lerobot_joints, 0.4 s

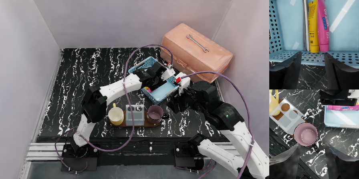R joints 35 43 61 -52 -8 -1, 171 -155 270, 60 59 -54, 68 -73 -4, 45. L joints -53 122 109 -38 -15 18, 358 -91 139, 55 -35 -76, -79 -49 -36, 41. Camera -170 15 943, 51 0 -86, 0 -100 0
{"right_j1.pos": 35.2, "right_j2.pos": 42.6, "right_j3.pos": 60.8, "right_j4.pos": -51.7, "right_j5.pos": -7.9, "right_j6.pos": -1.3, "right_grip.pos": 52, "left_j1.pos": -53.2, "left_j2.pos": 122.5, "left_j3.pos": 109.4, "left_j4.pos": -38.1, "left_j5.pos": -14.6, "left_j6.pos": 17.9, "left_grip.pos": 48}

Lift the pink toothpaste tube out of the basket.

{"right_j1.pos": 20.8, "right_j2.pos": 41.2, "right_j3.pos": 62.6, "right_j4.pos": -55.0, "right_j5.pos": -28.0, "right_j6.pos": -14.4, "right_grip.pos": 53, "left_j1.pos": -56.4, "left_j2.pos": 133.8, "left_j3.pos": 122.4, "left_j4.pos": -40.7, "left_j5.pos": -21.2, "left_j6.pos": 13.2, "left_grip.pos": 48}
